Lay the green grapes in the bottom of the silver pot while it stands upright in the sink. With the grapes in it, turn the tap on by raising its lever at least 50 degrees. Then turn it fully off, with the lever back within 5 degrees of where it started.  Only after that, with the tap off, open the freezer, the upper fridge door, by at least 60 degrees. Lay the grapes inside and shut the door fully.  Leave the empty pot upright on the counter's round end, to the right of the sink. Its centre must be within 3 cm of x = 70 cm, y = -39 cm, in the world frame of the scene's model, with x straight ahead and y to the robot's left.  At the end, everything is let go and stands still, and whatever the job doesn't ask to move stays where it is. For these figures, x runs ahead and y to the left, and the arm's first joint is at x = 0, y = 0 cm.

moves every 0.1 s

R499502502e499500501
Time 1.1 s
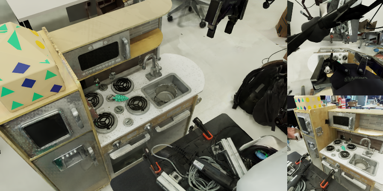C551 R559608390489595472423474442083e586536292

R496506508502499499500e497500505
R491513518503498499500e493500512
R485523531506496498500e488501520
R479533542507494497500e482501529
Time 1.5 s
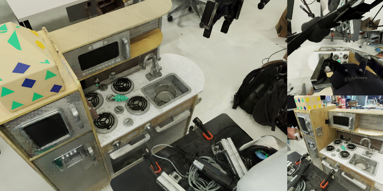C551 R556612395490596476423477440083e584536294

R474543551509492496500e477503537
R469551558510490495500e472506543
R464558563512488494500e468509548
R460565566513486494500e465513552
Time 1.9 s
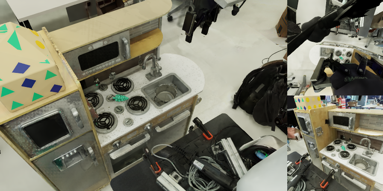C551 R546627410495599486429487431083e577537305

R457570567513484495500e463518555
R453576567514483496500e461523558
R449580564514481496500e458528558
R444583560515480497500e457534558
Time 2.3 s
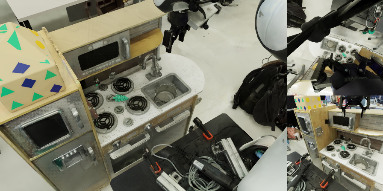C551 R531650427499600500441500419083e566543320

R439587553515479498500e457539556
R436589546515479499500e457544554
R435590537514479500500e458548551
R436589528513479501500e460552547
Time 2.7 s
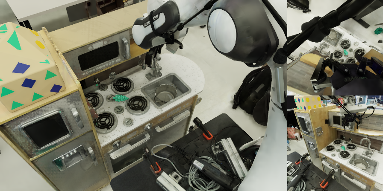C551 R512678437498599515459513410083e554554334

R437587520513479502500e462554542
R440583512513480503500e465555537
R444578505512482504500e469555533
R448572499511483505500e472553528
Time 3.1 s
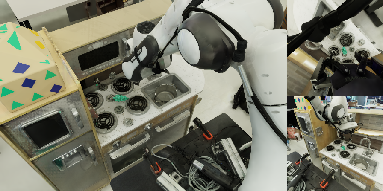C551 R494704437491596525476522405083e544569344

R453565495510485506500e476551524
R459557494509486506500e480547519
R465548493508488505500e483542516
R471538494507491505500e487536512
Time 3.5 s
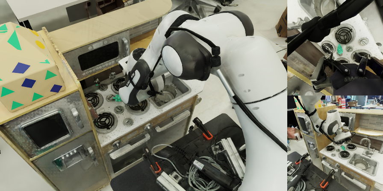C551 R483722432482594530487528405083e538581349

R477527497506493504500e490528509
R483516501504495503500e494520506
R488507505503496502500e497512504
R492501507503497501500
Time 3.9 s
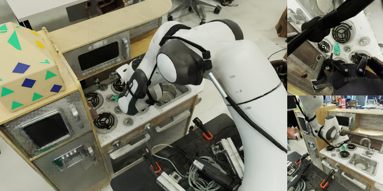C551 R479728429479592532491531405083e535587351

R494498508
R495498507
R495499506
R496499506
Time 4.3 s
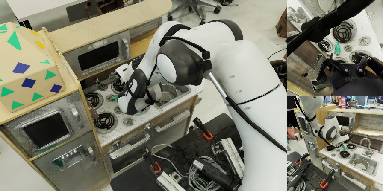C551 R479727430478592533492532405083e535587351

R496500505
R497500503
R498501502
hold
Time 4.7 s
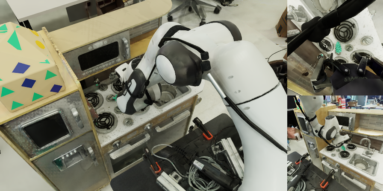C551 R478727431477591534492533406083e535588351

hold
hold
hold
hold
R498504503499500500475
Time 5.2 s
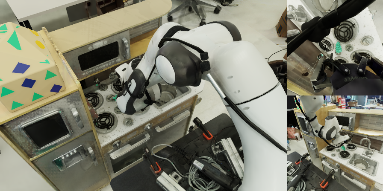C551 R478727431477591534492533406082e535589351

R495509507499500500475
R490520516499499500477
R486529523499498500486
R485534526499498500495
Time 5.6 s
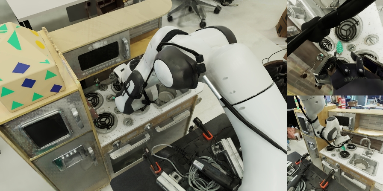C551 R475731435477591534493533406058e534594352

R485540526
R486545526
R489537520
R491529516
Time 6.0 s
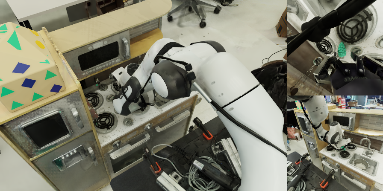C551 R472742440476591534493533406058e533606355

R493522513
R494515511
R496511509
R498507507
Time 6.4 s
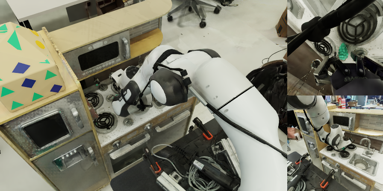C551 R470747442476591534493534406058e532613355

R499505505
R500503503
R501502502
R502501501498499499460
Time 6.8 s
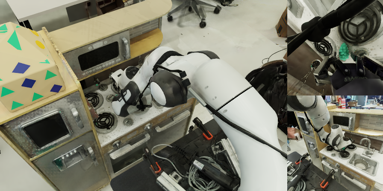C551 R469748443476591534493534406057e532615356

R502501501498499499460
R502501501498499499460
R501500501499499499460
R501500500499499499460
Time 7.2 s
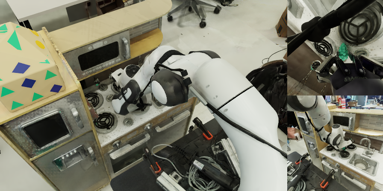C551 R470748444476591533494532406041e533615356

R500500499500499500460
R500500499500500500460
hold
hold
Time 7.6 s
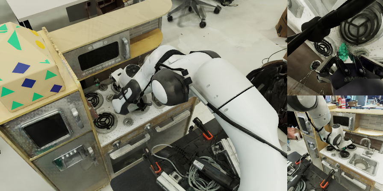C551 R470748444476592532494532405041e533614356

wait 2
R501488498
R502477497
R512462487
R523450476
R532450468
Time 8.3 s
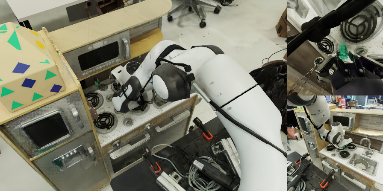C551 R471741443476591533494533406041e534608356

R537454463
R534464465
R528473470
R520481477
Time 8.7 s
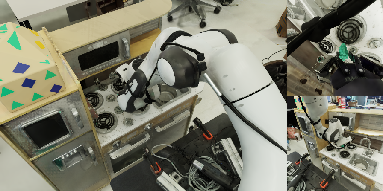C551 R478733436476592533494532406041e537595355

R513486484
R509489489
R507490492
R506491494
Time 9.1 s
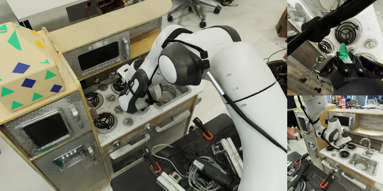C551 R479732434477592532494532405041e537592354

R506491495
R505492496
R504494497
R502496498
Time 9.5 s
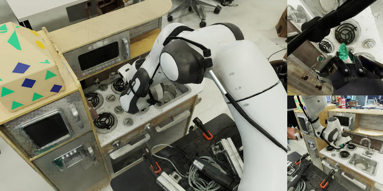C551 R481730433476592533494532405041e538590354

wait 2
R499502501
R499502501
R499502502
R499502502
R499502502
R499502502
R499502502
R499502502
R499502502
R499502502
R499502502
R499502502
R499501502
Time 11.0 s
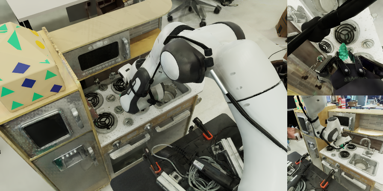C551 R481730433476592532494532405041e538590354

R499501502
hold
hold
hold
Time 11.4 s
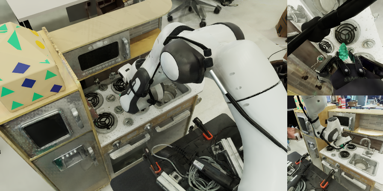C551 R481730433476592533494532405041e538590354

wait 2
R506500504499503500490e502499501
R521501515496512501490e509500505
R544503530492524502490e518501511
R569505544487537503490e527503516
R590506553484547503490e535504519
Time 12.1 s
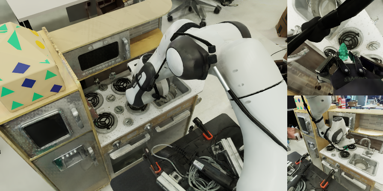C551 R494731442481593531471525408041e544591357

R601505555483554504490e540505520
R603503549483555504490e541505518
R595503539484552504490e537506515
R579502527487545503490e530506511
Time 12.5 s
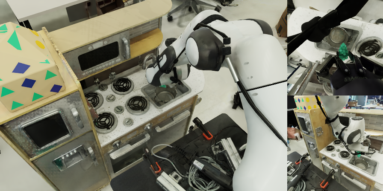C551 R527731457492597524427510433041e556592363

R552502516490533502490e518505507
R524502506493520501490e507504503
R505502499495511500490
R496502496497506499490
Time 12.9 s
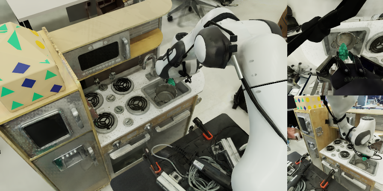C551 R537731461494598520415506448041e562593365

R495502495497504499490
R496501496497503499490
R498500497497503499490
R499499498498502499490
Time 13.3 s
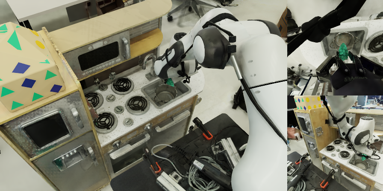C551 R536732460494598519414505450041e561593364

hold
R502500499
R502500499
hold
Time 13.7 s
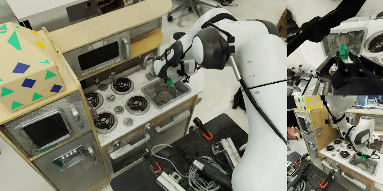C551 R536732460495598518413505451041e560593364

hold
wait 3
R498507499
R497514498499500500490
R495529497497500499490
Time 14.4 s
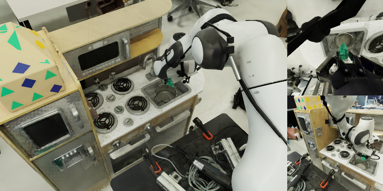C551 R536733459496598517413505451041e560594365

R494541498496500499490
R493548500497500499490
R494552504
R496554506
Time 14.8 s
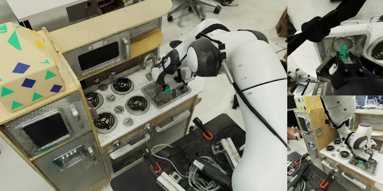C551 R534746457497599513413504450041e559604366

R498552507500501500490
R498547508
R499541509
R498529510
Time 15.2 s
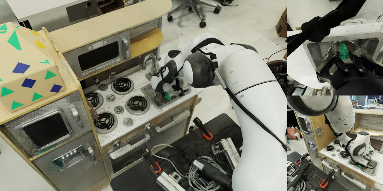C551 R534759457497599512413503450041e558615368

R498520509
R499510509
R499505507
R500502506501500500514
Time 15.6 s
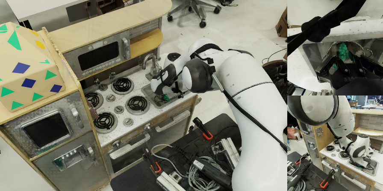C551 R534763458497599513413504450041e558620368

R500501504500500500511
R500501503500500500512
R500502503500500500506
R501502502
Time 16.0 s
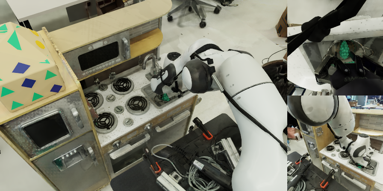C551 R534762459497599513413504450052e558621367

R501502501
hold
hold
hold
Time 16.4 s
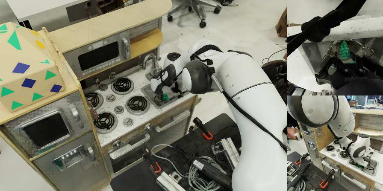C551 R534763459497599513413504450052e558621367

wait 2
R500488500
R500476500500499500500
R501468500500491499500
R502463499500483498500
R503465495500476496500
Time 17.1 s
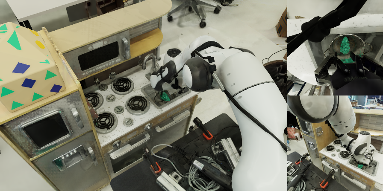C551 R533757462497599515418506444052e558618368

R504469491499473496500
R503473489499471496500
R503476488498470496500
R502477489498470497500
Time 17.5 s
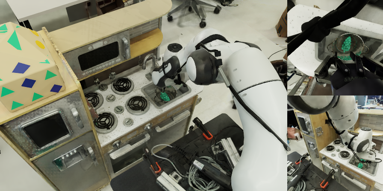C551 R534751463498599515436510424052e561613368

R501476490499470497500
R501476491499470497495
R501476490499470497495
R500476490499470496495
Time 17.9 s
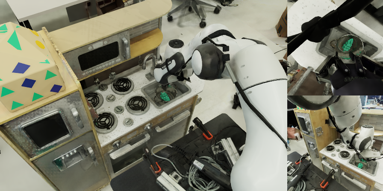C551 R535746464498599515460513409047e564609368

R500475490499470496500
R499475490499470496500
R499475490499470497500
R499475492500470497500
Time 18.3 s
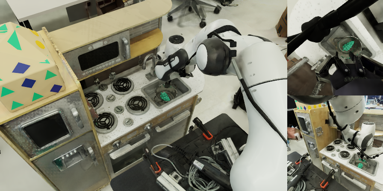C551 R535741465498599515487514402046e566606369

R499475493501470497500
R498475498505471498500
R497476502507472498500
R494479511514476501500
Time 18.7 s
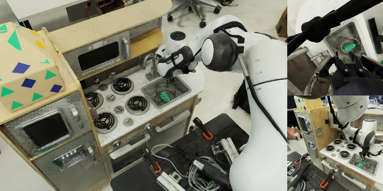C551 R536736468497598519513519403046e569603369

R491483519519480504500
R489487523522484506500
R489491526524488507500
R488495529525490507500
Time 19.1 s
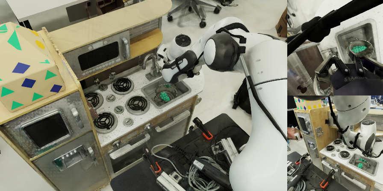C551 R534733476490593536523537410046e571604369

R487497531526491508500
R484500534526489508500
R482501537526489508500
R484501529520490505500
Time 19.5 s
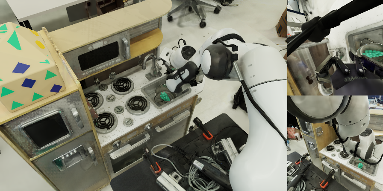C551 R532733486479579557526561425046e572615370

R485507524514490504500
R486509520510490503500
R487508519508491503500
R491508518507492503500
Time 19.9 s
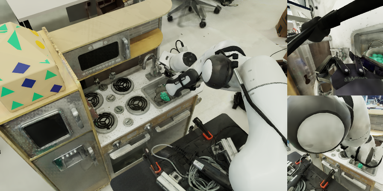C551 R529737490473575561530567432046e575627370

R493507516506493502500
R492505513505494502500
R492503511504495502500
R492503509504496502500
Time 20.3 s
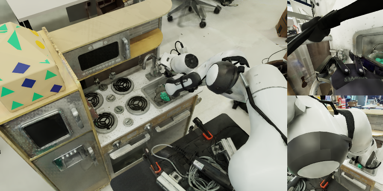C551 R528740492470573561532568434046e578635368

R491503508503497501500
R492503507503498501500
R492500505503498501500
R492497504503498501500
